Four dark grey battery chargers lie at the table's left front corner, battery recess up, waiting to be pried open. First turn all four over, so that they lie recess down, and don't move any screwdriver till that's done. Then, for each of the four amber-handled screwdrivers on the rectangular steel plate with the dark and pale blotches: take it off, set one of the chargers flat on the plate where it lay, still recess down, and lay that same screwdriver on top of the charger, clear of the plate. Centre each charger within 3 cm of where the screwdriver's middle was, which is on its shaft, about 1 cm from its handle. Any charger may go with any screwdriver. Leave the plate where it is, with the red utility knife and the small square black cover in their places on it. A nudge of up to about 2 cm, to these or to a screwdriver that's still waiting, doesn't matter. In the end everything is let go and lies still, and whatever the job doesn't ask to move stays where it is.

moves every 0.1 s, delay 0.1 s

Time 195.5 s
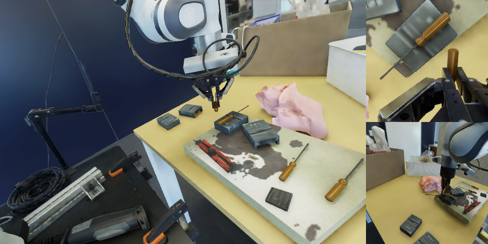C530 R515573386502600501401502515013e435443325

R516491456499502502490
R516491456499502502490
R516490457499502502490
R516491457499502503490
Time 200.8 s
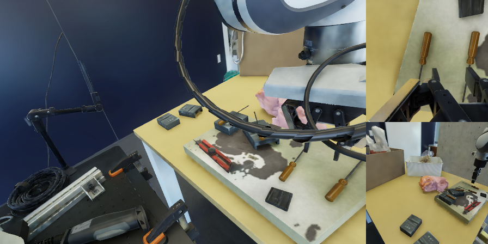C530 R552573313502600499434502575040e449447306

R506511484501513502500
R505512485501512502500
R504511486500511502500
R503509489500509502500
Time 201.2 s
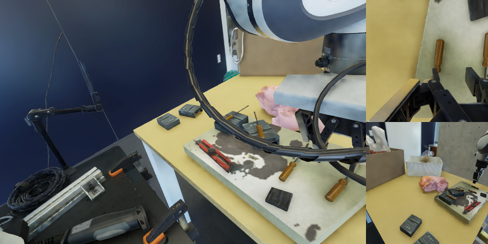C530 R554575309501600500441501581040e451449305

R502509494500507502500
R501509497501505501500
R500510498501504501500
R500511498501504501500
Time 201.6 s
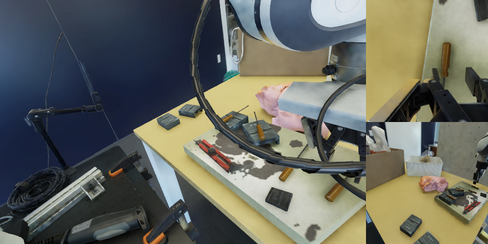C530 R554578307501600499444501583040e453451304

R500512498500503501500
R501510498500503501500
R501507499501503500500
R502504499501503500500
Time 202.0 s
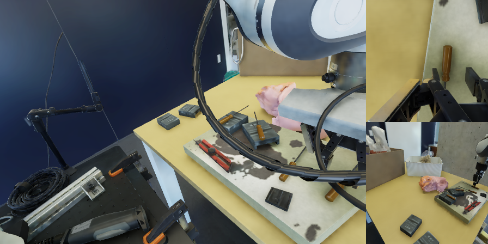C530 R554580307500600499445501583040e453452305

R501502499501503500500
R501501499501503500500
R501502500501503500500
hold
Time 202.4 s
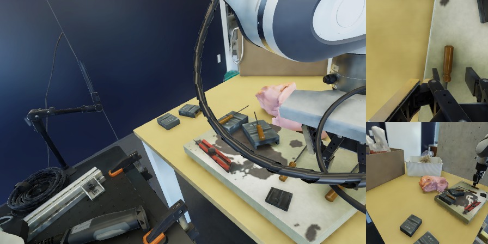C530 R554580306500600499446500584040e454452304

hold
hold
hold
hold
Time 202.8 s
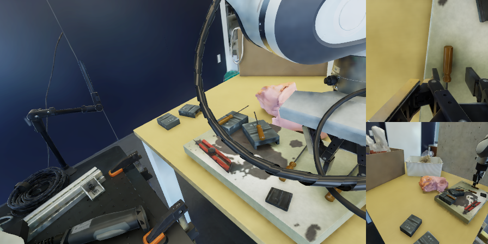C530 R554581306499600501447499585040e454453304

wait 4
R499505498
R499509498
R499512499
R499512499
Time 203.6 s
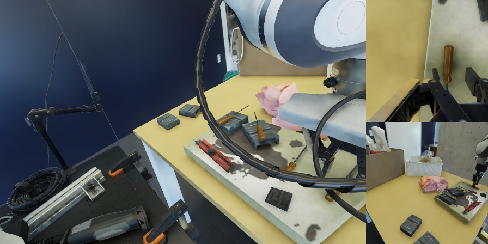C530 R555583306500600500447500585040e455453304

R499510499
R500509500
R501508500
R501508500
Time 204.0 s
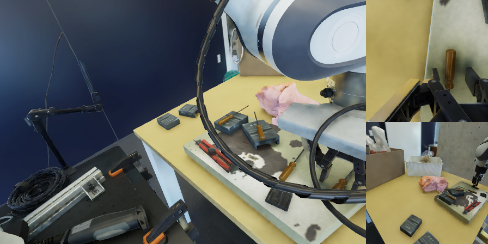C530 R554586306500600500447500585040e456455304

R501505500
R501503500
hold
hold
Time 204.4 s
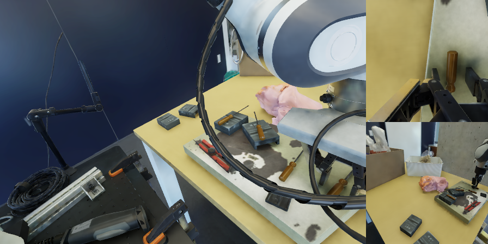C530 R554587306500600500447500585040e456456304

hold
hold
R499500500500499500460
R499501500500499500460
R499500500500499500463
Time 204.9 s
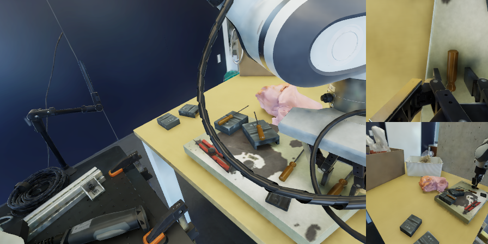C530 R555587306500600500447500585031e456456304

R499500500500499500473
R499499500500499500483
R499499500500499500487
R499487500500499500487
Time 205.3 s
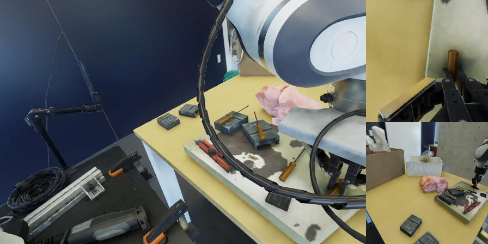C530 R555587306500600500447500585013e456455304

R499475500500499500487
R499454500
R497436499
R493422498
R489414498
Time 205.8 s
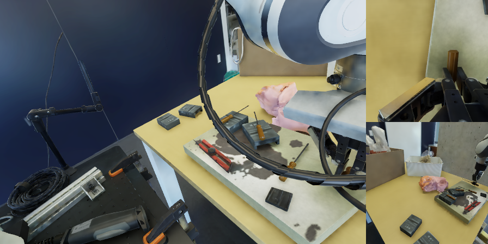C530 R557578307502600500446501584013e454452303

R484418506499503503490
R479425515499505503490
R474448528499508503490
R470468537499510503490
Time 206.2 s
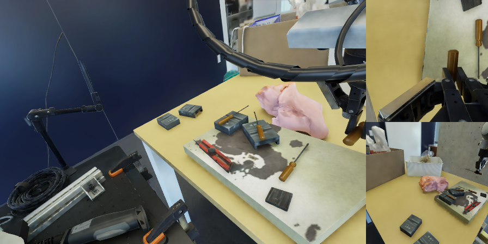C530 R557553310503600502448500585013e446442302

R467484540498511503490
R466493540498511503490
R466495539498512503490
R468495538498512502490
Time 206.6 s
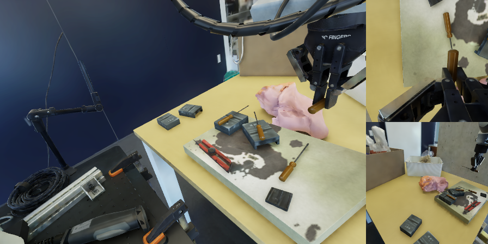C530 R551550325501600502456499590013e441439305

R469493537498512502490
R470493537498512501490
R471493537498513501490
R471493537498513501490
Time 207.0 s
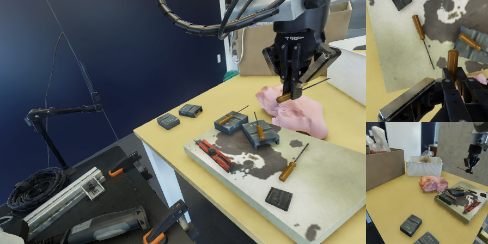C530 R545550339500600501467499594013e438438310

R472493538499512500490
R472493538499512500490
R472493538499512500490
R473494538499512500490
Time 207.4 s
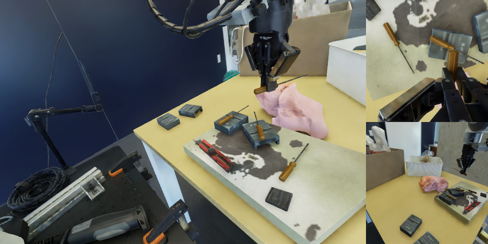C530 R540550351500600501476499597013e436437313

R474494538499512500490
R474494539499512500490
R475494539499513500490
R476494539498512500490
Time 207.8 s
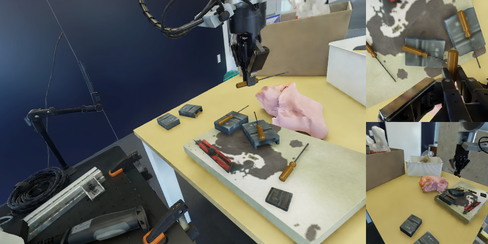C530 R532550366499600501488499599013e433437318

R478494540498512499490
R480494541498512499490
R481496541498512500490
R482497541498512500490
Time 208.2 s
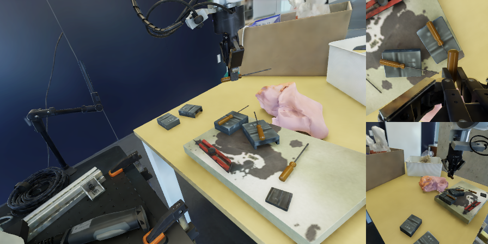C530 R526548380500600501499499600013e430437321

R482499541498512500490
R482500541498512501490
R482503542497512501490
R482506541497512501490
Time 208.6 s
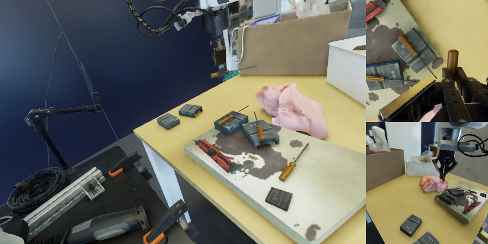C530 R521548393501600502509497600013e429439326

R482508541497512502490
R486521531497510502490
R490532521497508502490
R494539512497506502490
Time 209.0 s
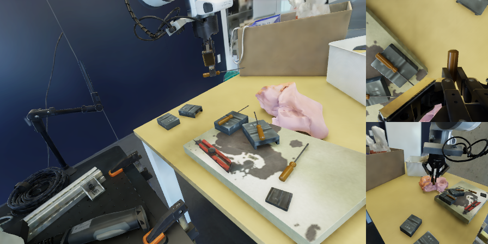C530 R516553404501600501518498598013e429444332

R498544507498505501490
R500546505499503500490
R500547504
R500548504
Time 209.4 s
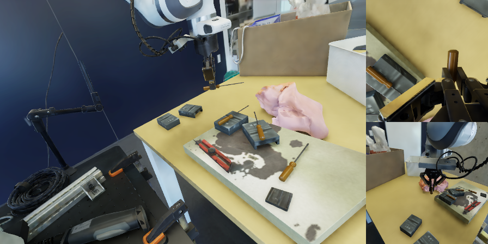C530 R515565405501600499520501598013e431449335

R499548504
R500545504
R500542504
R501537504
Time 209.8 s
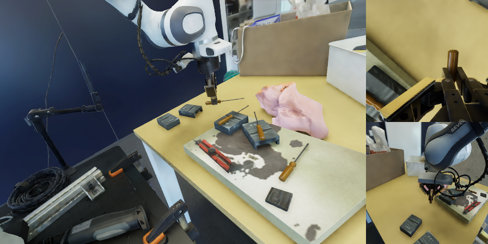C530 R515580405501600499520501598013e434456339

R501531504
R501521504
R501516504
R501513503
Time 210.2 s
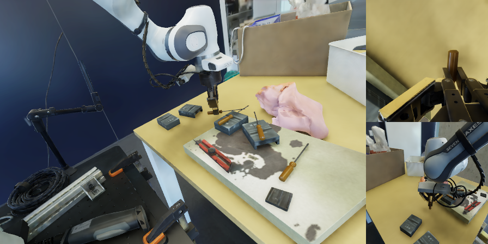C530 R515590405501600499521501598013e436461341

R500512503
R500512503
R500511503
R500511503
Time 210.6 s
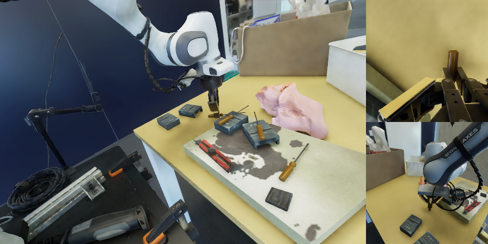C530 R515594405501600499521501598013e437464342

R500510503
R500510502
R499508502
R499505502
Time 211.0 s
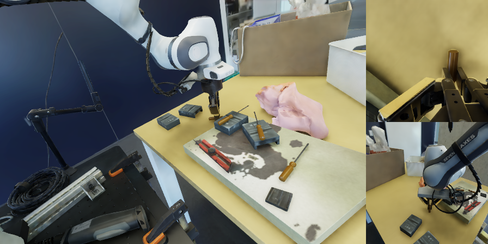C530 R515597405501600499521501598013e438466343

R499502503
R499500503
R499500502
hold
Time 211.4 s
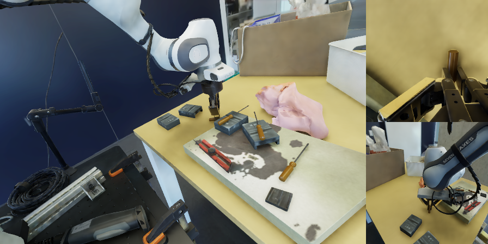C530 R515597406501600499522500598013e438466343

hold
hold
hold
hold
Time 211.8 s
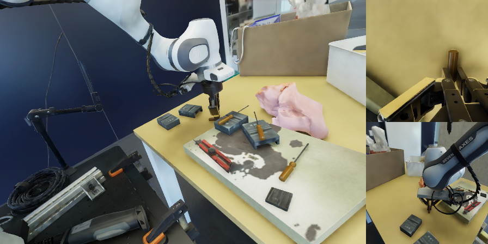C530 R515598406500600500522500598013e438466343

hold
R500499500500500501540
R500498500500500501540
R500498499500500500540
R499498499499500501540
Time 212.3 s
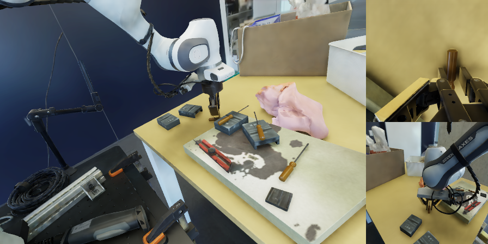C530 R515597406500600500522500598028e438466343

R497488500499501501540
R495478502499502501540
R486474510499506501536
R476472517499511501527
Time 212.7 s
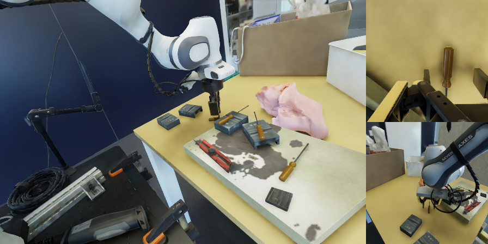C530 R516595407501600501522499598064e437466343

R466476524498515501518
R461481526498517501509
R461487526497519501500
R463491524497519500500
